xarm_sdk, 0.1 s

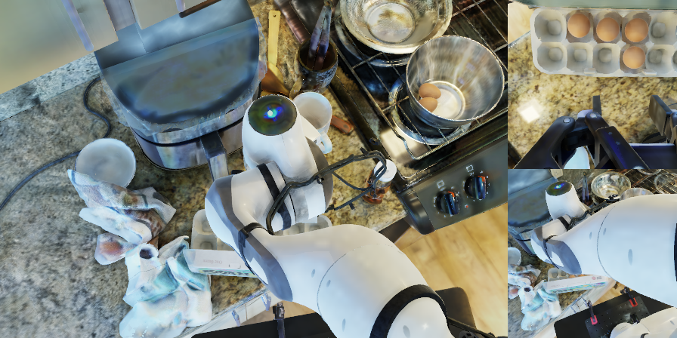R 403 83 149, -4 0 -100, 22 97 -1, 50. Camera 78 173 1284, 32 -6 -95, -18 -98 0
arm.set_servo_cartesian([402.6, 82.9, 149.2, -179.3, -2.0, 167.1])
arm.set_gripper_position(485)

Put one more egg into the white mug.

arm.set_servo_cartesian([390.3, 104.2, 118.8, -180.0, -0.1, 166.2])
